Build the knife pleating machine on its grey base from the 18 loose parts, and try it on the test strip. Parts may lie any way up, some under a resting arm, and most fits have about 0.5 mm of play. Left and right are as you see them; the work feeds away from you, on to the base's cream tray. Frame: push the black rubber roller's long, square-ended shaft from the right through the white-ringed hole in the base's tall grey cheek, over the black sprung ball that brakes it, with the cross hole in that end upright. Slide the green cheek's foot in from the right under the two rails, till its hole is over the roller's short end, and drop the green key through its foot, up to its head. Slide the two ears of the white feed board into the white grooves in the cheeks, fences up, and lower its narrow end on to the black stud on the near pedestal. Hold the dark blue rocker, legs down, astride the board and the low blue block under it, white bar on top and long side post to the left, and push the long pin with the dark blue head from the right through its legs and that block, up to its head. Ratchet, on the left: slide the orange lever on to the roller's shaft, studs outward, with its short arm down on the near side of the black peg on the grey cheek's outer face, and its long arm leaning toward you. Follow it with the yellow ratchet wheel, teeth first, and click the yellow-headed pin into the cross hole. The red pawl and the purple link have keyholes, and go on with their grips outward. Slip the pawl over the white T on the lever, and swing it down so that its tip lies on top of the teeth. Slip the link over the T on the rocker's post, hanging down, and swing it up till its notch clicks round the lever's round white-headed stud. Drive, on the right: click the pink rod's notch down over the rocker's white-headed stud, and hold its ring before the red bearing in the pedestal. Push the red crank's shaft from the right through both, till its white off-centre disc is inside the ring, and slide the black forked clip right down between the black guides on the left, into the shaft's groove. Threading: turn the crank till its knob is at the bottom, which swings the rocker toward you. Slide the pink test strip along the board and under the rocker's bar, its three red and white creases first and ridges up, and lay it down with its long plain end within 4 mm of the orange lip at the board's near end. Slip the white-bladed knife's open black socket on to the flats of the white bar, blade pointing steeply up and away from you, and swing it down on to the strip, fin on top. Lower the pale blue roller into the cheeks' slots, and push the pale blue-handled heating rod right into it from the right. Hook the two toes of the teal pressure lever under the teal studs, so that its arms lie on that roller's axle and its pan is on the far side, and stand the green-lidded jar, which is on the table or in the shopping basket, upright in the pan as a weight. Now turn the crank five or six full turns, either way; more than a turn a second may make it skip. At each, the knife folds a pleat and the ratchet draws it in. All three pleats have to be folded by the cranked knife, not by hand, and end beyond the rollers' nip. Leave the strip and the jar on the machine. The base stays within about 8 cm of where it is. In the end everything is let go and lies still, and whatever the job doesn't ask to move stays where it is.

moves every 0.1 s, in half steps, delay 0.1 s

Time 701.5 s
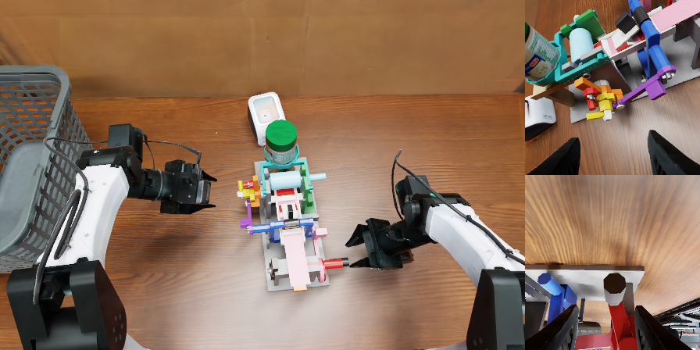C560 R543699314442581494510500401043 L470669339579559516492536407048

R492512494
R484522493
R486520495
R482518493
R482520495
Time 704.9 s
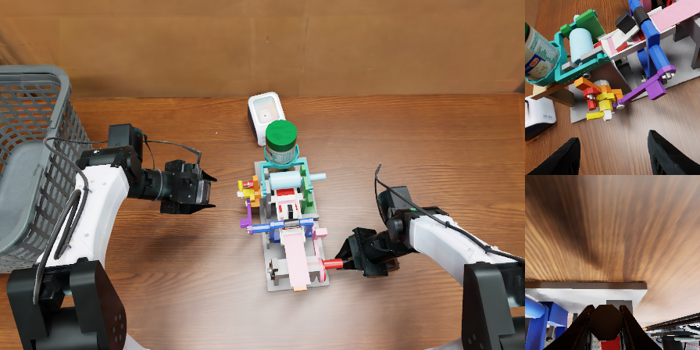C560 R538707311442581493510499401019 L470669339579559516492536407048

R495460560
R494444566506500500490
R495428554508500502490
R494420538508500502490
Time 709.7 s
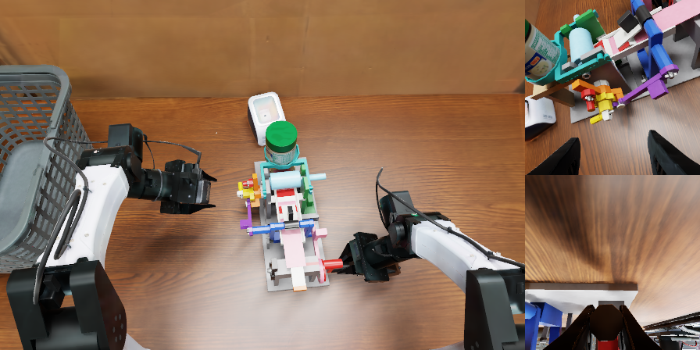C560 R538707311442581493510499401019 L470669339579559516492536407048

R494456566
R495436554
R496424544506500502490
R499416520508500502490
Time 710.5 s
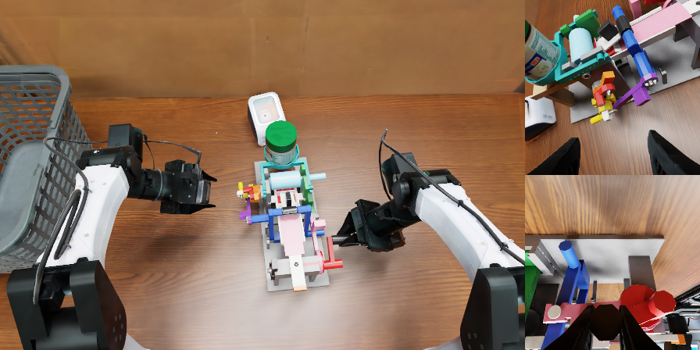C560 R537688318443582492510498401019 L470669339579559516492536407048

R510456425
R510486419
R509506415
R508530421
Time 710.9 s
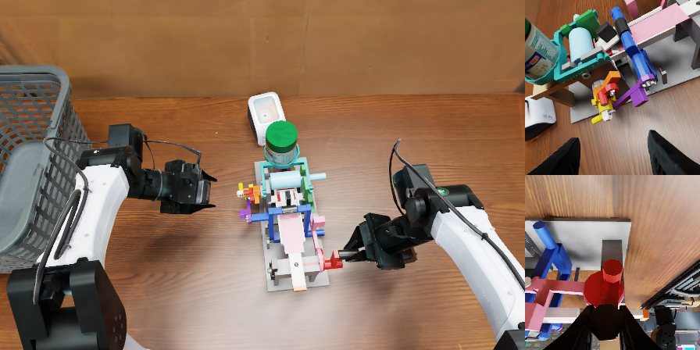C560 R538683306443582494510499401019 L470669339579559516492536407048

R508548429
R505562450
R504568468
R501574486
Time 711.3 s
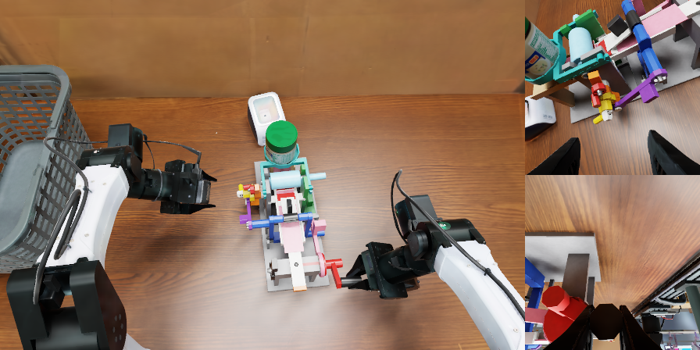C560 R539693296444582492511497401019 L470669339579559516492536407048

R498574502
R497568522
R496560538
R495542550
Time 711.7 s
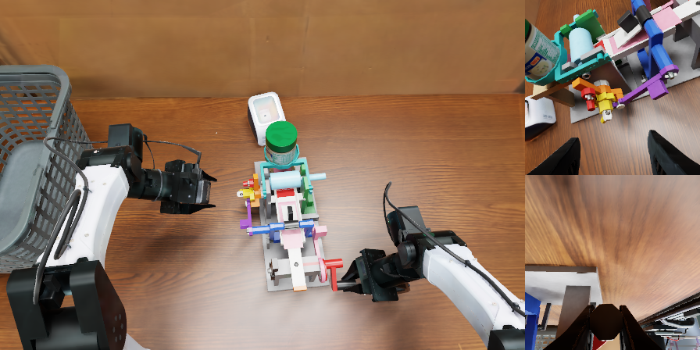C560 R539705301443582494511500401019 L470669339579559516492536407048

R493528558
R493506564
R494492566
R495472558
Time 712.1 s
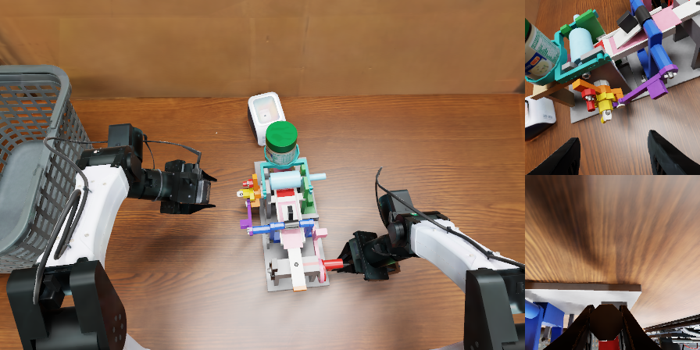C560 R538707312443582493511499401019 L470669339579559516492536407048

R493458560
R495436554
R494420544508500504490
R497414522508500504490
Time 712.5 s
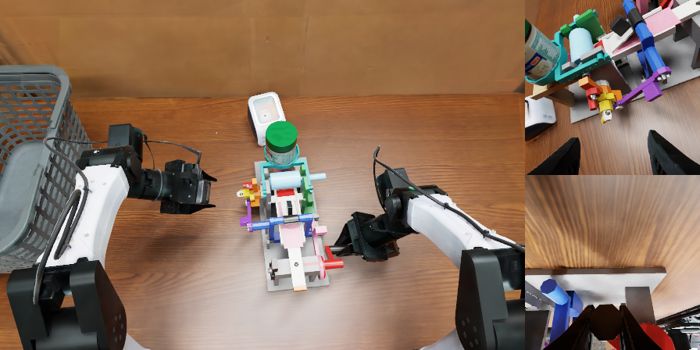C560 R537700320444582491510496401019 L470669339579559516492536407048

R500410502508500504490
R503412478510500503490
R506414458508500504490
R509436435506500504490
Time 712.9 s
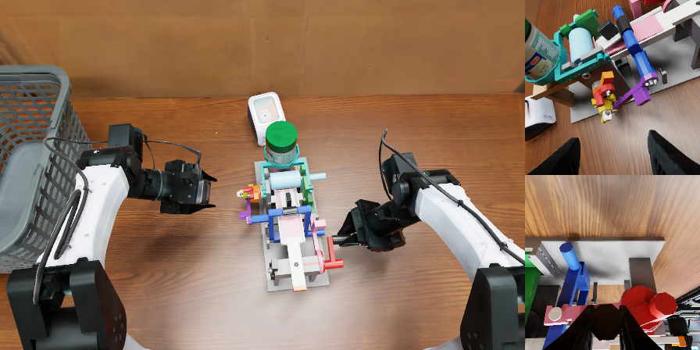C560 R537688318444582493510499401019 L470669339579559516492536407048

R508454423
R509480413
R509504415
R508530421
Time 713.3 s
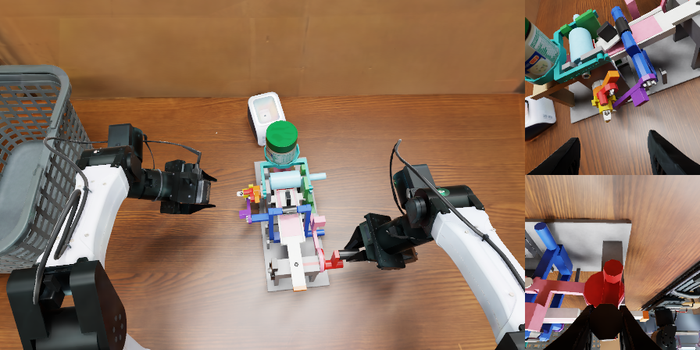C560 R538683306444583494510500401019 L470669339579559516492536407048

R506548428
R505564448
R504568468
R499572488
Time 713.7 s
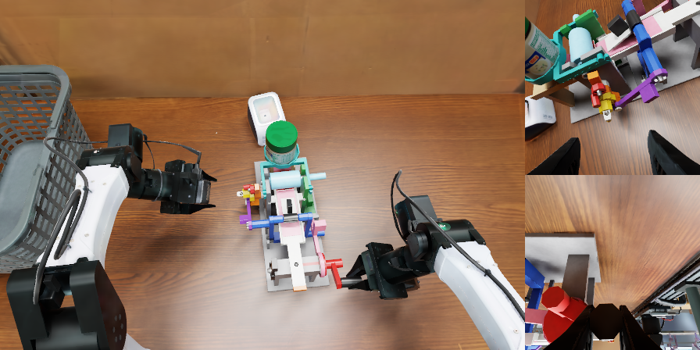C560 R539693296444582492511498401019 L470669339579559516492536407048

R498572502
R498550504
R499536514
R497532520
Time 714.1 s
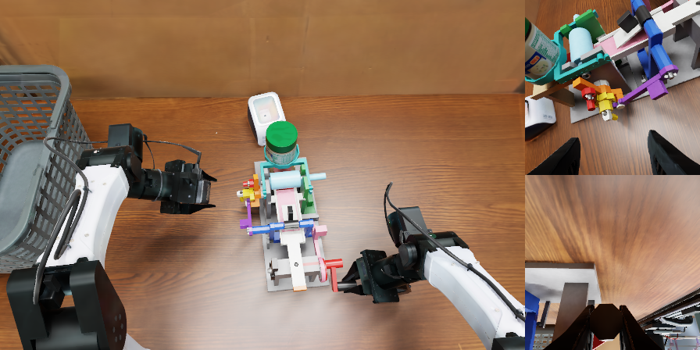C560 R539702298444583494511500401019 L470669339579559516492536407048

R497534524
R497522512
R499510512
R499506512
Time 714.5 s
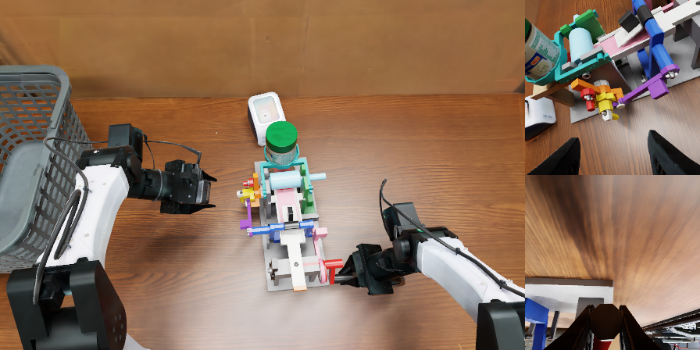C560 R539707303443582495510501401019 L470669339579559516492536407048

R497506514
R497504512
R499502514
R499502514
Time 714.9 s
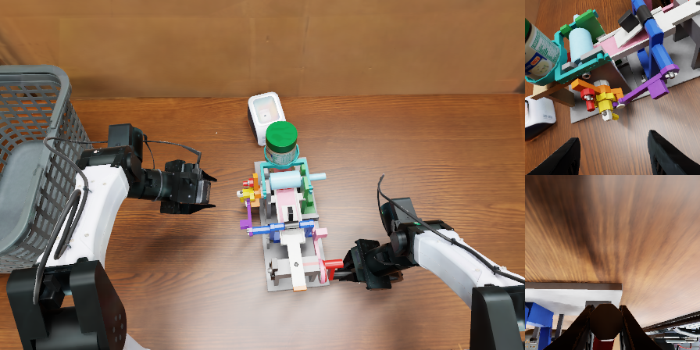C560 R538708306443582494511500401019 L470669339579559516492536407048

R497502516
R497502514
R498500508
hold
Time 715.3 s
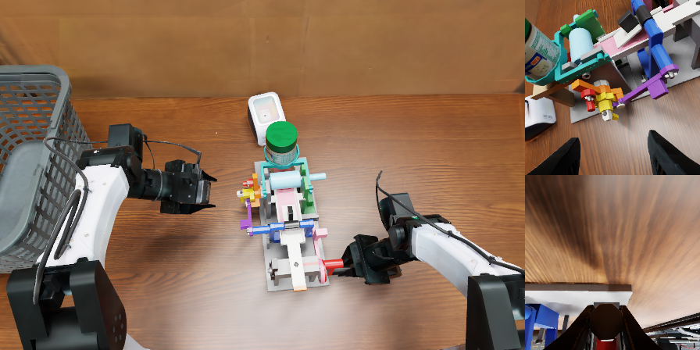C560 R538708308443582493511499401019 L470669339579559516492536407048

hold
hold
R495494526
R493490552
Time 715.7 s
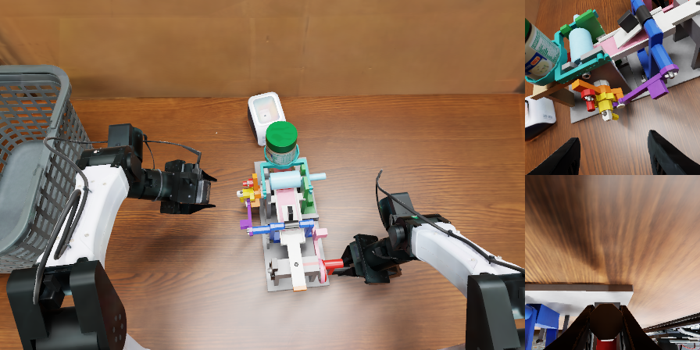C560 R538708309443582494511499401019 L470669339579559516492536407048

R493472564
R493456562
R495438552
R494420546506500504490
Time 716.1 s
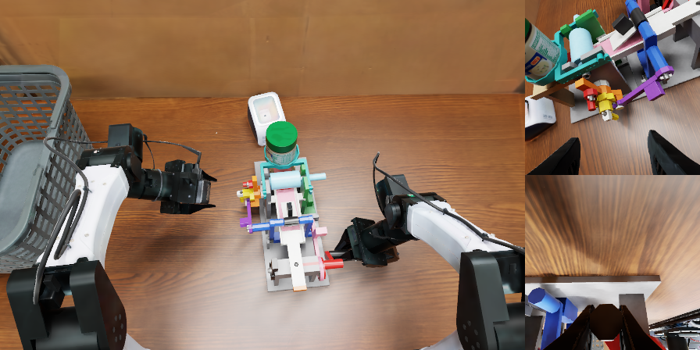C560 R537703318444582492510497401019 L470669339579559516492536407048

R497412522506500504490
R500410502508500504490
R503414478510500503490
R506414458508500504490
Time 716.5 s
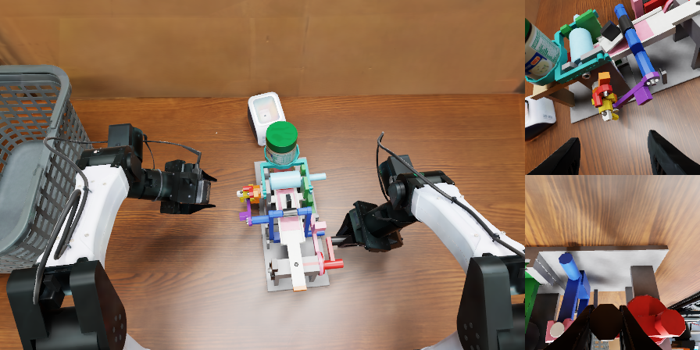C560 R537691320444582492510498401019 L470669339579559516492536407048

R509436435504500504490
R508456423
R508486417
R507504411
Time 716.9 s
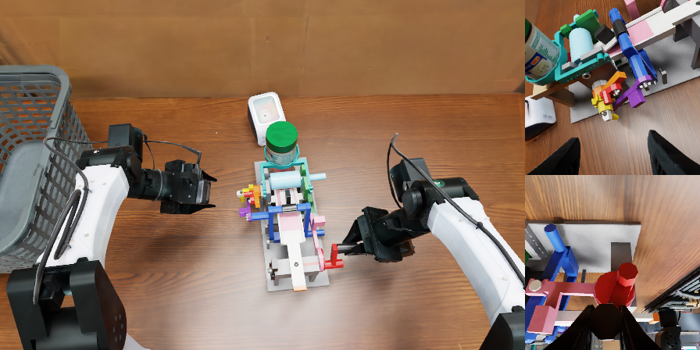C560 R538683310444582494510500401019 L470669339579559516492536407048

R508530417
R508548425
R507564446
R504572464
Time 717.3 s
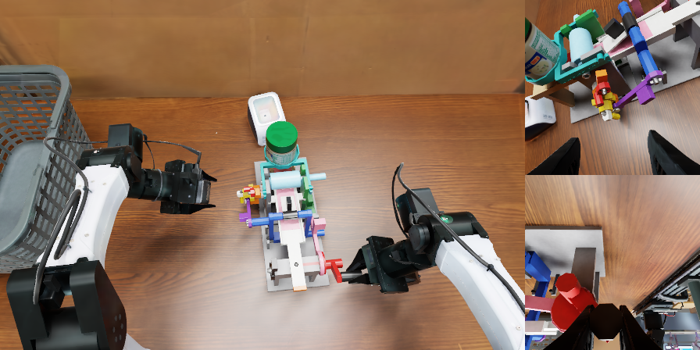C560 R539689297444582492511498401019 L470669339579559516492536407048

R501576486
R500574502
R497566522
R496558536
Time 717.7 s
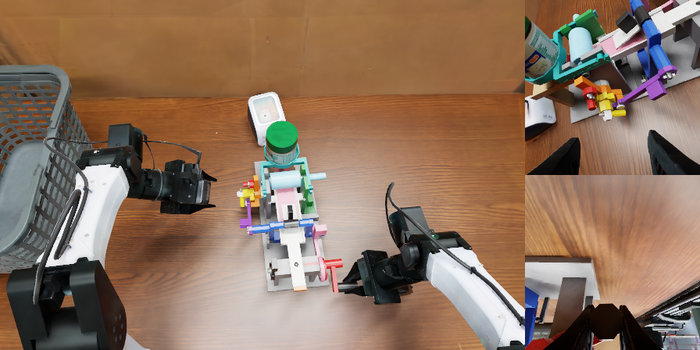C560 R539703298443582493511500401019 L470669339579559516492536407048

R495542550
R495528558
R495506562
R493492564
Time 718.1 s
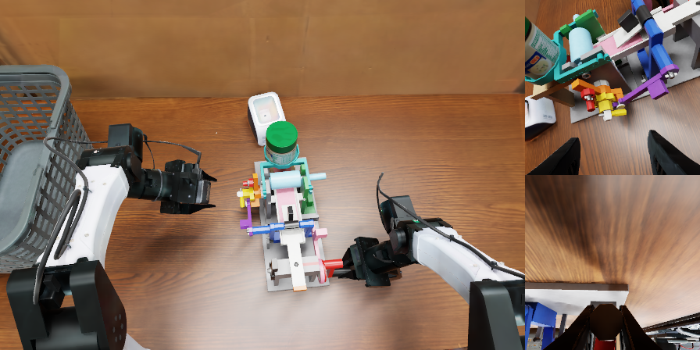C560 R538708310443582495511501401019 L470669339579559516492536407048

R495472558
R495456560
R495436552
R496420546508500502490
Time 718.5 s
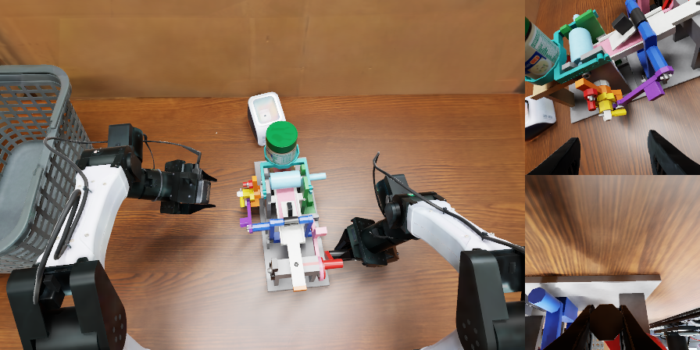C560 R537703318444582491510496401019 L470669339579559516492536407048

R497414522508500504490
R500410502508500504490
R503412478510500503490
R506414458508500504490
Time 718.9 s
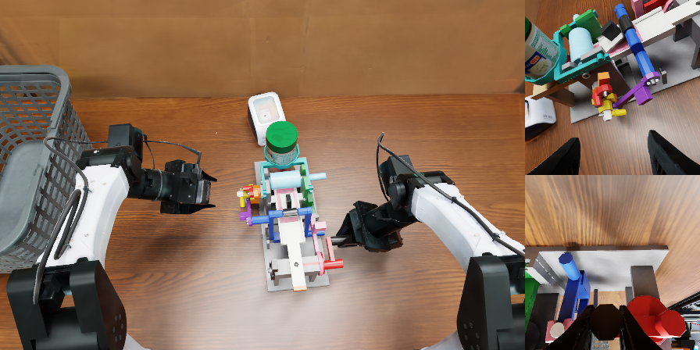C560 R537691320444582492510498401019 L470669339579559516492536407048

R507440452506500504490
R506466458
R502482468
R502486468
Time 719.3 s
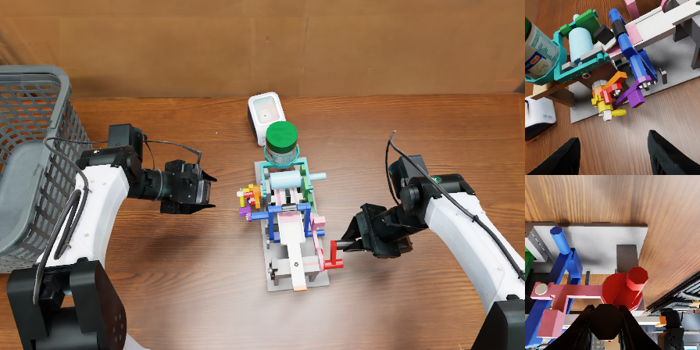C560 R538684314444582494510499401019 L470669339579559516492536407048

R502488468
R502490468
R502490468
R502492468
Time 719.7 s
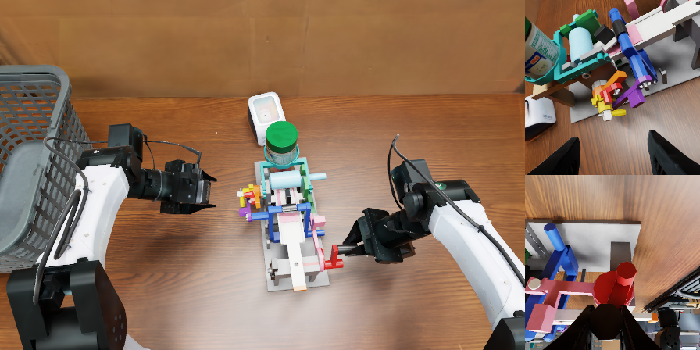C560 R538683312444582494510500401019 L470669339579559516492536407048

R503492476
R503494482
R501494486
R501494486
